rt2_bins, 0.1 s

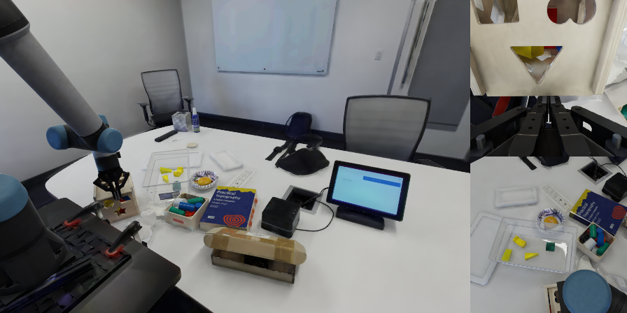R 312 137 137, -17 -26 -95, 84 -54 0, 1. Camera -59 -619 656, 76 46 -47, 50 -86 -3

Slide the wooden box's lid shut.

0 129 129 128 128 128 128 254
